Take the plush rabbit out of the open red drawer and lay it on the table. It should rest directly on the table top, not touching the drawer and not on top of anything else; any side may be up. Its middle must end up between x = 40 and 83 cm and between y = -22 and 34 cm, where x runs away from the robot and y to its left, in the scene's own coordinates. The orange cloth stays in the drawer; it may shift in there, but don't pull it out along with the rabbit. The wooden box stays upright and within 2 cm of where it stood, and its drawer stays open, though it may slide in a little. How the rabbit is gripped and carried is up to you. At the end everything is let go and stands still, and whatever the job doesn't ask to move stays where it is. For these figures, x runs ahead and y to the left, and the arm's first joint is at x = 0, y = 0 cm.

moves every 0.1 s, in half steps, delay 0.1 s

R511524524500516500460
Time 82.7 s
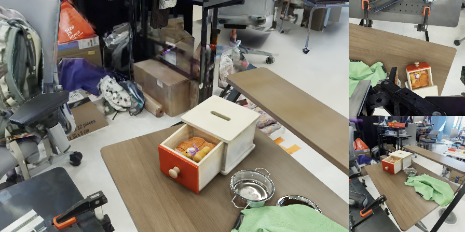C535 R487538355487599507435486574083e397466282

R522546547498532498460
R535578575498548498460
R539600592498554500460
R540614594500558500468
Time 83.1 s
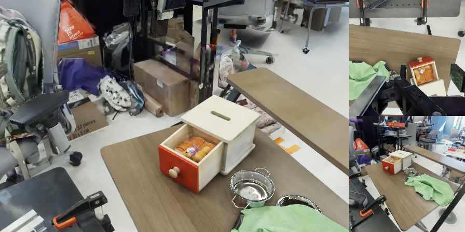C535 R490543361490599508445488583055e400465285

R543620592500560500478
R543620588500560500487
R542620584502560500500
R540620582502562500500
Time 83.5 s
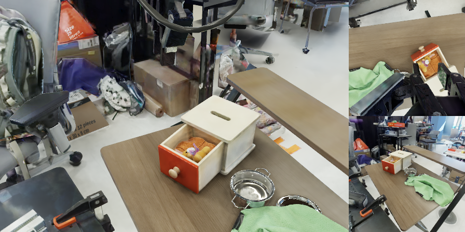C535 R496561374493599509470489595027e410465294

R538622580502562498500
R537624575500562498500
R535626571500560498500
R536630565498560498500
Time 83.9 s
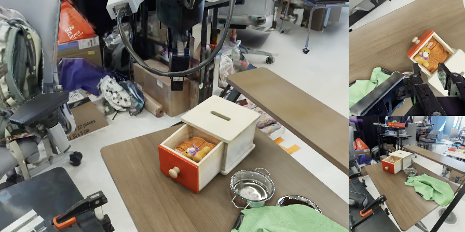C535 R501579386497599511499489599027e421467304

R536630563498558498500
R537634561498558498500
R534636563498558498500
R530626552497558496500
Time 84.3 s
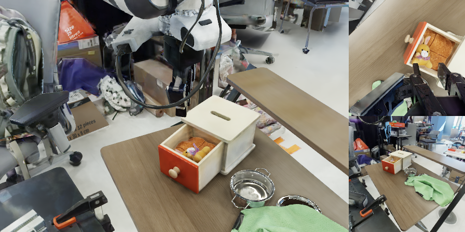C535 R504598393500599511527489596027e433472313

R527616542497558496500
R523588527497558496500
R520562519497558496500
R519532512499542496500
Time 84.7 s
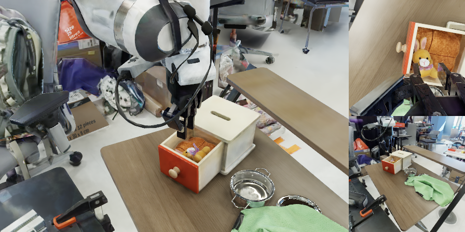C535 R506616398503600509553491584027e441479323

R517510508499526496500
R513498506501514496500
R514494504501508496500
R510496503
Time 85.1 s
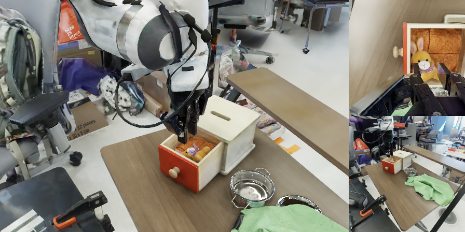C535 R507619399505600508564491577027e442481326

R508496503
R506498503
hold
hold
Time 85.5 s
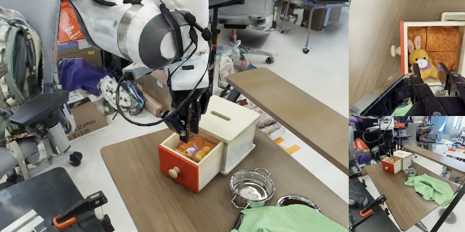C535 R508618400506599508565490575027e442481326

hold
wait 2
R497524506
R495544511
R495556509
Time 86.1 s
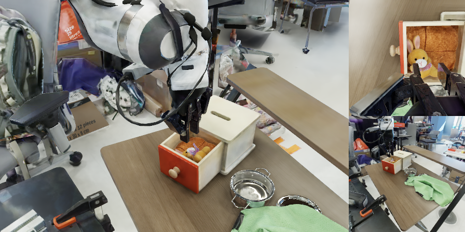C535 R508619400507599508565489575027e442482327

R495558507
R499548506
R503538504
R511522511
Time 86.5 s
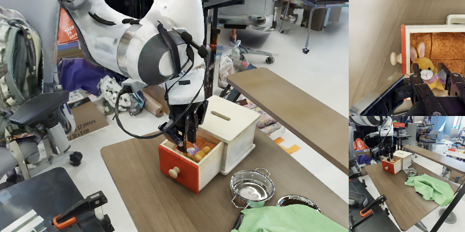C535 R507627401506599508565490575027e445485330

R518510518
R525502527
R530500534
R523502527
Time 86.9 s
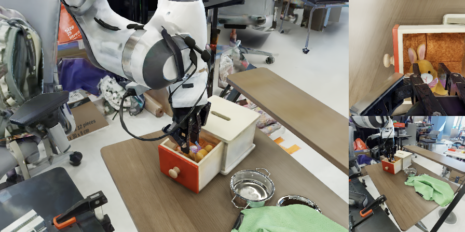C535 R509628403507599509565488575027e446487332

R512504516
R503504504
R500504500
R497502496
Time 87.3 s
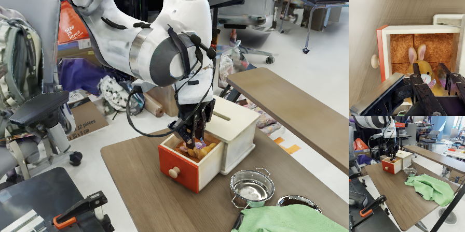C535 R512629406508599509565488575027e448489334

R497502496
R496500498
hold
hold
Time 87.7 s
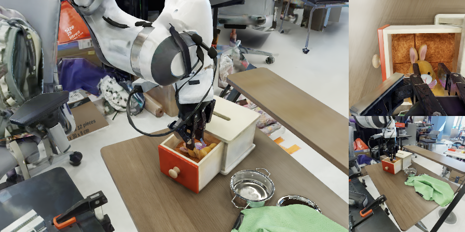C535 R512629406507599508565489575027e448489334

hold
hold
hold
R497500490500500500516
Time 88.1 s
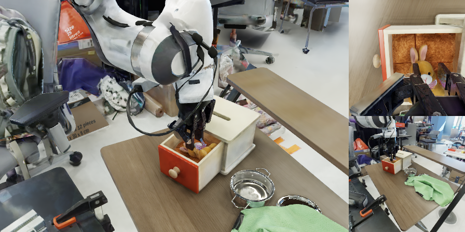C535 R511629406507599508565490575027e448489334

R495500479500500500516
R493500479500500500513
R492502481
R490502485
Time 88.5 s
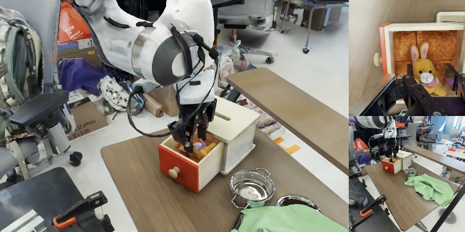C535 R512629405507600507565490575043e448489334

R491506489
R491512491
R493516493
R495514493
